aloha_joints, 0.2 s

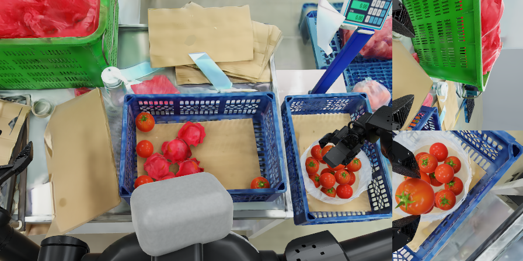R joints -69 -75 88 -71 21 -42 56, 392 -514 244, 3 2 -100, 74 67 3, 62. L joints 0 10 60 -137 -10 57 -88, 377 455 509, 90 -34 -26, -35 -94 1, 92. Camera 12 -26 1397, 38 -1 -92, -2 -100 1
[0.007, 0.183, 1.043, -2.395, -0.172, 1.000, -1.539, 1.00, -1.209, -1.309, 1.535, -1.232, 0.370, -0.741, 0.982, 0.67]

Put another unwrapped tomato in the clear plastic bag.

[0.007, 0.183, 1.043, -2.395, -0.172, 1.000, -1.539, 1.00, -1.170, -1.248, 1.561, -1.101, 0.405, -0.756, 0.904, 0.63]
